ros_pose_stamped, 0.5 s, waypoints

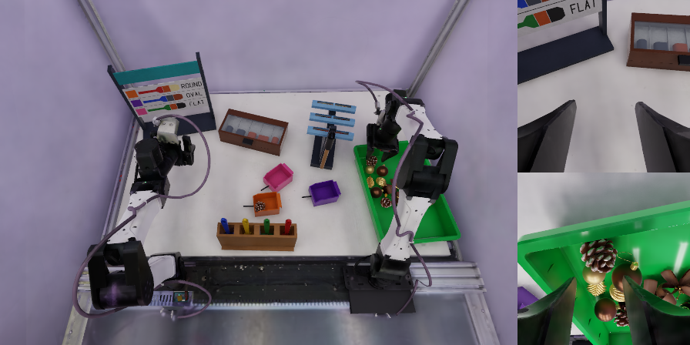R 400 -361 68, 11 2 -99, -13 -99 -4, 49. L 379 291 195, 93 -19 -30, -21 -98 0, 64. Camera -157 29 973, 48 2 -88, 0 -100 -3
right_pose: {position: {x: 0.4002, y: -0.3612, z: 0.0680}, orientation: {x: -0.996, y: 0.067, z: -0.055, w: 0.016}}
right_gripper: {position: 0.0485}
left_pose: {position: {x: 0.3792, y: 0.2907, z: 0.1945}, orientation: {x: 0.802, y: -0.084, z: 0.588, w: 0.060}}
left_gripper: {position: 0.0637}

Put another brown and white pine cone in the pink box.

right_pose: {position: {x: 0.4049, y: -0.3606, z: 0.0421}, orientation: {x: -0.996, y: 0.067, z: -0.061, w: 0.018}}
right_gripper: {position: 0.0495}
left_pose: {position: {x: 0.3791, y: 0.2906, z: 0.1946}, orientation: {x: 0.802, y: -0.084, z: 0.588, w: 0.060}}
left_gripper: {position: 0.0643}
